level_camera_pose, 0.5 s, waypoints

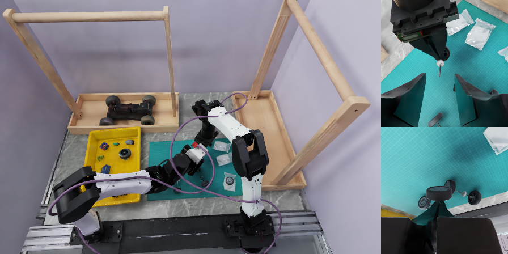R 56 878 469, -4 99 -9, 85 -1 -53, 1. L 25 834 417, 57 37 73, 72 20 -66, 42. Camera 972, 1 82 57, 100 -1 0
R514719367496599491585499447001 L506708354557537573572520434042

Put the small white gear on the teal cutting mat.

R514719367496599491585499447000 L509713359557537573572520434042
